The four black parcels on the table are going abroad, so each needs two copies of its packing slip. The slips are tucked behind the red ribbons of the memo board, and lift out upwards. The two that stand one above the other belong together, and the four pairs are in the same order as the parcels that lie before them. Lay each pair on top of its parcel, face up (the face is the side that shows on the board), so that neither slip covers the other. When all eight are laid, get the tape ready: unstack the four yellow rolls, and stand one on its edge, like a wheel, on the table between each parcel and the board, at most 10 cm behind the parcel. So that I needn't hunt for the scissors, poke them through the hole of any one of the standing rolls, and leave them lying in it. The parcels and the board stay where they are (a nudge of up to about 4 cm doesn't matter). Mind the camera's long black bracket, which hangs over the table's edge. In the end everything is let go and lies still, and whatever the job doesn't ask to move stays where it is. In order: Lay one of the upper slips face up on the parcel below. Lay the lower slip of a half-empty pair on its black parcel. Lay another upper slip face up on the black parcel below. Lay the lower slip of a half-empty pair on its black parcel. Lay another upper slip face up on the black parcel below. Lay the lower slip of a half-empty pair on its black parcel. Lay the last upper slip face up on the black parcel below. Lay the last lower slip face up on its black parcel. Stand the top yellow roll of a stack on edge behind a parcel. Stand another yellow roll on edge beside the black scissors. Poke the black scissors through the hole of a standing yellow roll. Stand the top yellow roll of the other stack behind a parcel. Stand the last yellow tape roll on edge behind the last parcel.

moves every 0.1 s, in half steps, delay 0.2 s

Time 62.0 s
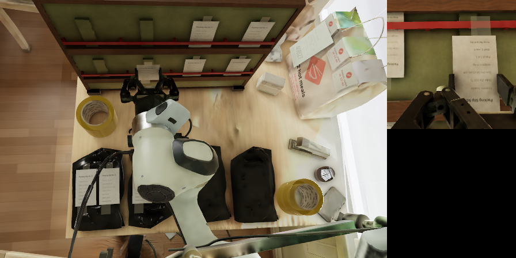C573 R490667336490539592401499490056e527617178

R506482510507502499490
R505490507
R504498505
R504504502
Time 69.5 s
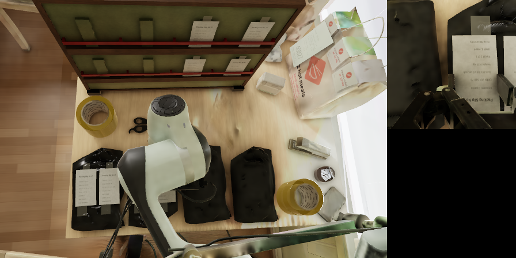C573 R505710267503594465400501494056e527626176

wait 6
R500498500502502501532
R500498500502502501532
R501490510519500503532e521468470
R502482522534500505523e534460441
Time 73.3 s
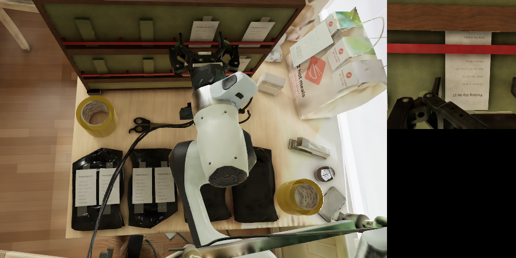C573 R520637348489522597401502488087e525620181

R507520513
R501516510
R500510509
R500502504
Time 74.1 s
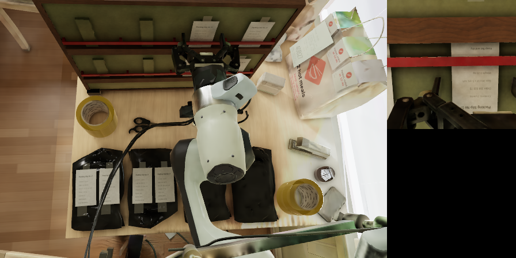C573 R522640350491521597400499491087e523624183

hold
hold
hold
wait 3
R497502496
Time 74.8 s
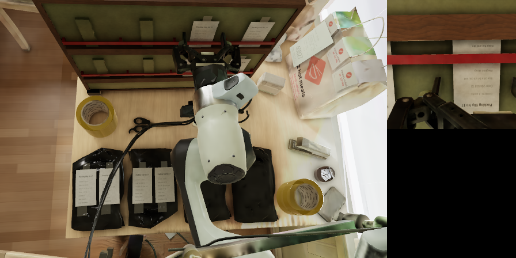C573 R522639350491520598400500491087e524624183

R496502498
R495500497
R495500497
R496500498
hold
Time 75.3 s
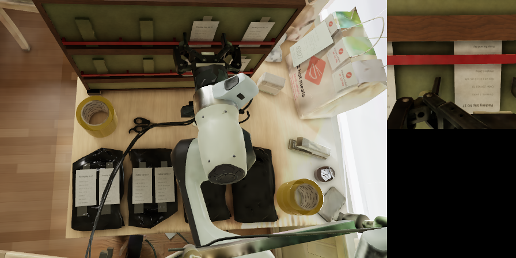C573 R522640350492521597400500491087e524624183

hold
hold
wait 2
R500498500498500499460
R500498500498500499460
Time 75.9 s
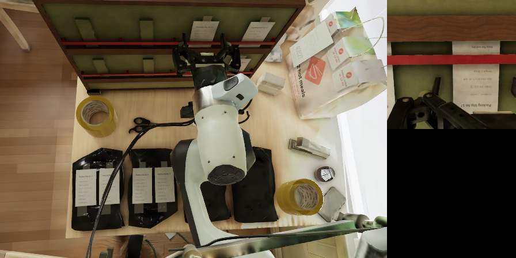C573 R522640349491521597400500491087e524623182

R500498500500500500460
R500498500500500500470
R500500500500500500485
R500500500500500500487
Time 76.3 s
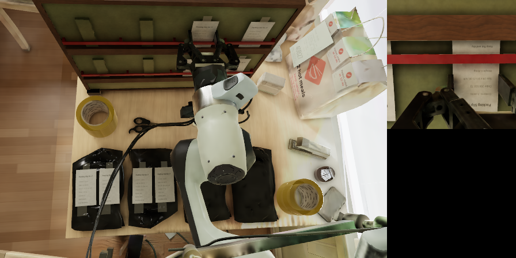C573 R522639349491521597400501491056e524623182

R500500500500500500487
R500500500500500500487
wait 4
R500472496506500501490
R500446491512500502490
R502428476514500503490
R505422462514500503490e524478463
R501432455509502496490e529478454
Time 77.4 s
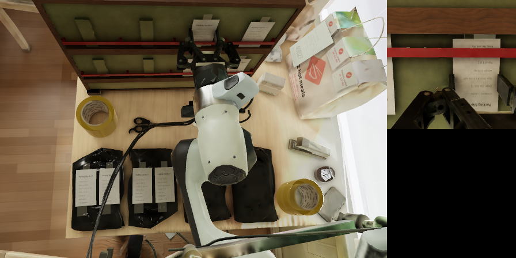C573 R522636349491519598400502491056e525622182

R500442454507504488490
R498444458504506480490
R499446461503508474490e527474451
R499462472502508483490e518478467
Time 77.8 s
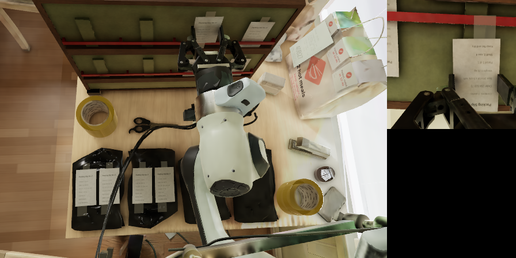C573 R522626343493515599401509492056e528619175

R504476484502506492490
R507484495
R507488499
R505492503
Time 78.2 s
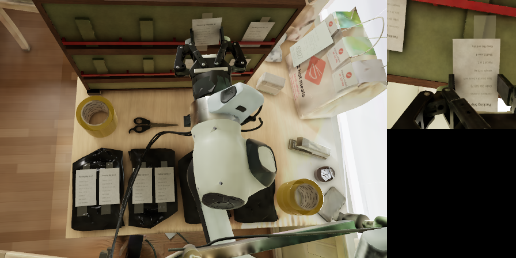C573 R521622339496515599402516493056e531617171

R505492503
R508490502
R508490502
R506492501
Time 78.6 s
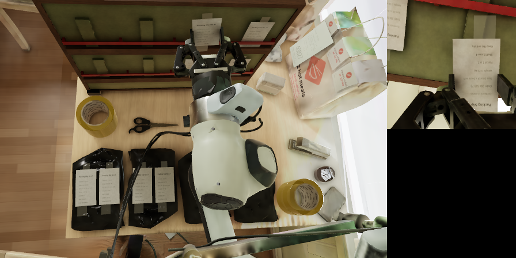C573 R521622339497515599402516494056e531617171

R505494503
R504498502
hold
hold
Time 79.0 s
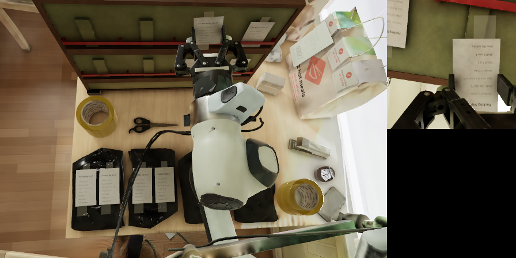C573 R522621339497515599401516495056e531617171

hold
R504506502498502499490e500498500
R511524501491504500490e502494496
R522552498479508500490e505486491
R528588490464512499490e509478484
R530630473449514497490e512468474
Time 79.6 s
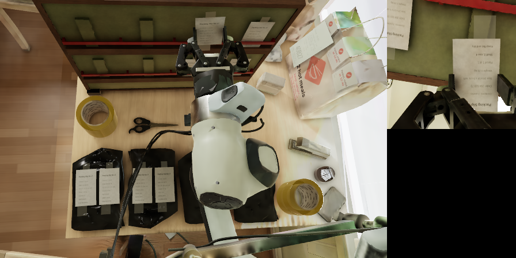C573 R523622339499516599401516497056e531616170

R529668447434514496490e515460465
R523702415420510496490e517454457
R517728375408506498490e517448452
R504740336400500500490e516446450
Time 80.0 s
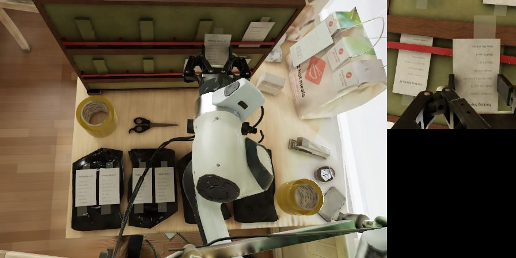C573 R532645336511545589401515505056e532613168

R492668368429496500490e512456461
R477660344427492504490e509454462
R466666315420488509490e508452464
R456676278409484512490e507450463
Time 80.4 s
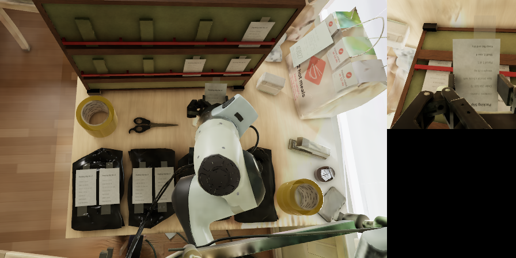C573 R536677316515578561401516503056e534608162

R456616333437484511490e504458472
R449594334442482514490e504460472
R443576337445482518490e502460476
R440566342447480519490e500464479
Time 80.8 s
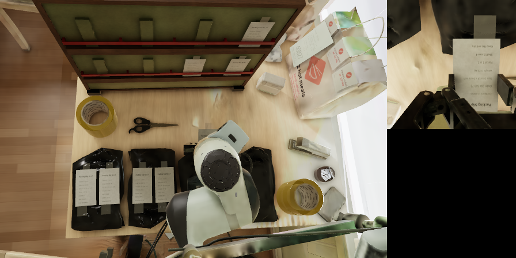C573 R535700289510596527401511497056e535604158

R446542382461482518490e499470486
R453516431478482515490e499476490
R458500468491484513490
R461494488496486512490
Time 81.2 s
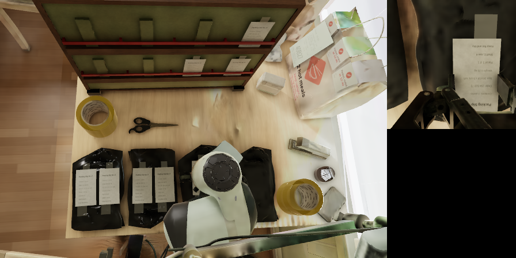C573 R532710270505600506400505494056e535601155

R460492494497486510490
R461494497499486511490
R461494497499486511490
R467494498500488509490
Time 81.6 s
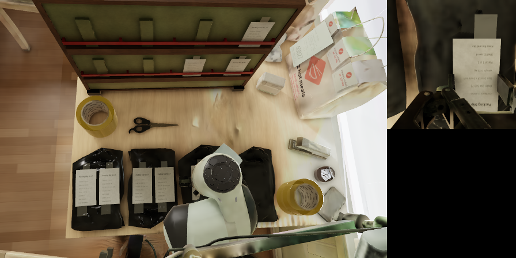C573 R531710268504600504400504492056e535600155

R478494502501492507490
R488496505503494504490
R496498507
R499500506
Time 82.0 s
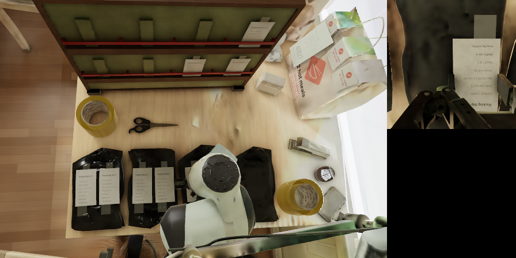C573 R527709267500600503401500487056e535599155

hold
hold
hold
hold
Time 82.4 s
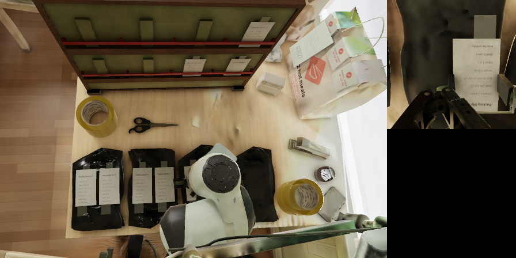C573 R527709268500600504401500486056e535599155

R500500500500502500532
R500498500500502500532
R497488505515502501532
R495480509530502503523
R492476519543502505512
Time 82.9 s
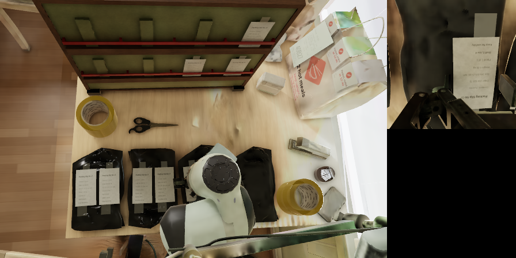C573 R527709268499600505401500487076e536599153

R491476520550504504500
R483478536553504503500
R472480555554506504500
R462484579553506508500
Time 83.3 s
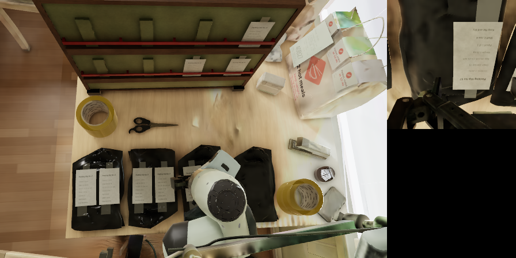C573 R527705272497596527401501486087e537600146

R457486597552506510500
R465494586540506510500e504574514
R472496594538506509500e502574530
R481496603539506508500
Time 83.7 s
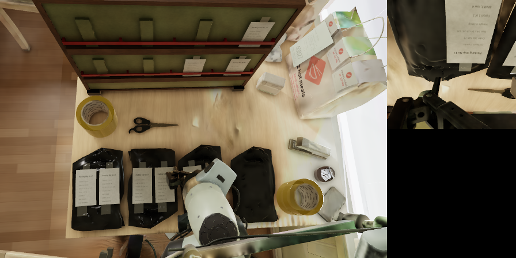C573 R521701281495587550401502486087e537604143

R483494611537506507500
R482496618536506508500e491574568
R483498620536506508500e487574575
R484498621535508507500
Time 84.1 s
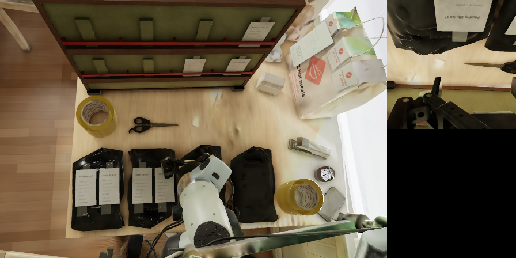C573 R518698293493577564401502486087e537610148

R490504595525508504500
R492502594524508506500e481560565
R495494597526506507500e478562566
R499490606530506507500
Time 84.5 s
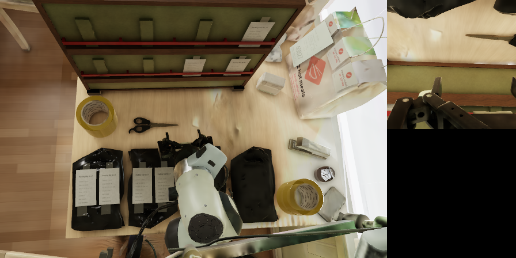C573 R515696306492567574401503487087e535615157

R500500584522506505500
R501500587521508507500e470558563
R502496590522508510500e466560568
R506488599525508509500
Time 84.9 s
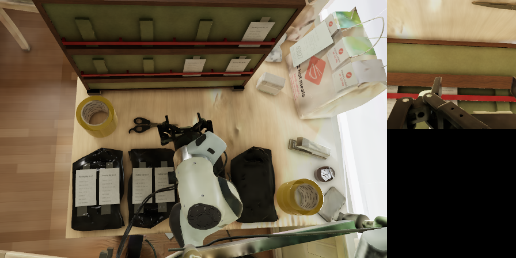C573 R515691316491559580401503487087e533618165

R506498581519506506500
R511488593521508507500
R518476605527508510500e441556588
R529466607527508508500e431546599
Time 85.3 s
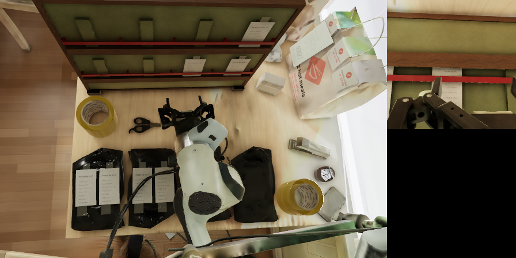C573 R515684329491549586401503487087e528621175

R536466606526508507500
R537476586518506505500
R536488567513506505500
R528510540505506503500e445514559
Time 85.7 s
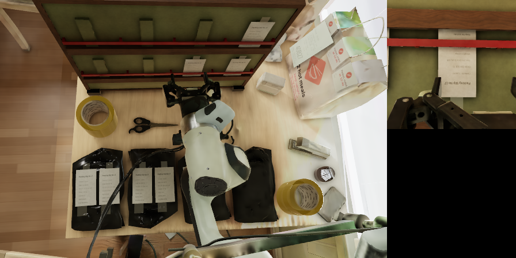C573 R518672344490535593401501488087e521623186

R523520521502506501500
R515534506497506501500
R510544494495504502500
R507550492494504503500
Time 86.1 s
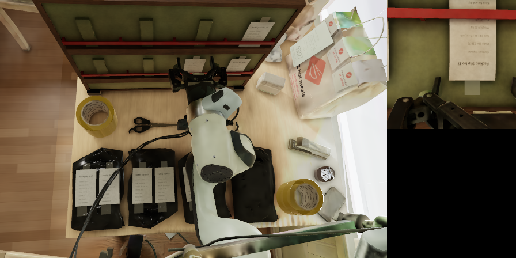C573 R521667350491530595401502490087e515622194

R505550491494504503500
R504544493494504503500
R502534496495504504500
R501524498
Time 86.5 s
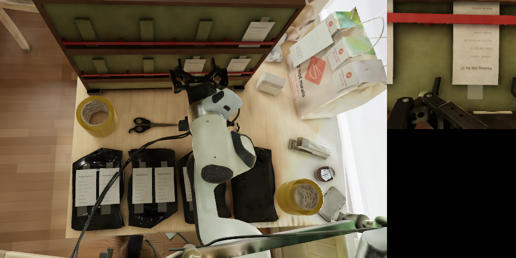C573 R522670349491532594401502490087e514623194

R502512501
R504502502
R505494503
R503492504
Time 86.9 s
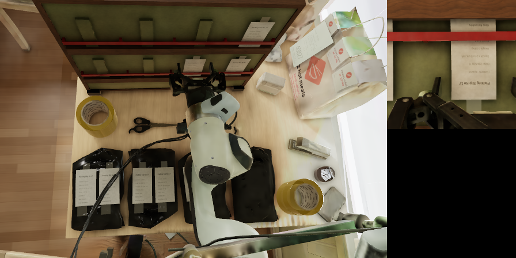C573 R522674348492534594400500491087e514624194

R501494503
hold
hold
hold
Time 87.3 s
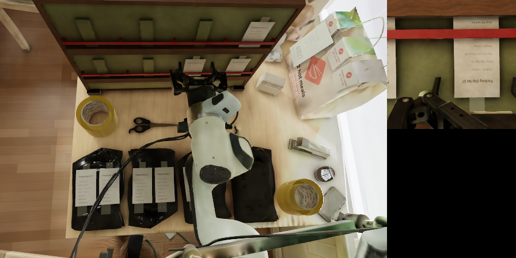C573 R522673349492533594400500492087e514624194

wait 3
R497502501501498498460
R497500501500498500460
R497500501500498500460
R497498501502498501470e499502502
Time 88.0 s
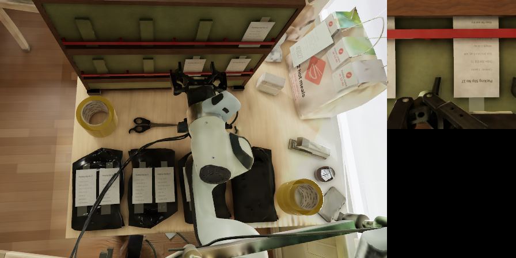C573 R522673349492533594400500492080e514624194

R500494500503500499485e501500498
R500494500501500498487
R500494500501500498487
R504496500500502500487
